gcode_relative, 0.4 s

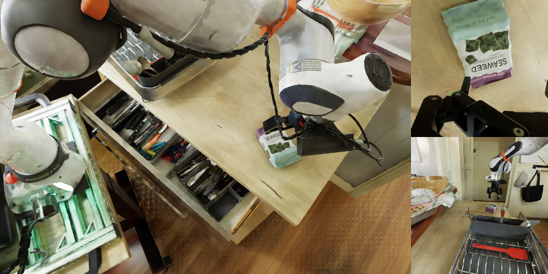R 607 -223 116, -9 26 -96, -93 31 17, 85. Camera 242 -433 778, 22 40 -89, 88 -48 1

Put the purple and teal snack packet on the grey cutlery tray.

G91 G1 X2.5 Y-6.5 Z-13.4 A0.9 B-3.5 C5.4 S85.4
